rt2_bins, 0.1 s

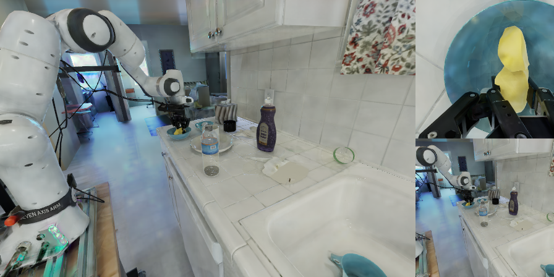R 563 314 30, 0 0 -100, -49 87 0, 33. Camera 217 -602 376, 46 80 -38, 85 -52 -7

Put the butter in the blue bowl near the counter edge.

0 128 128 128 128 128 128 160
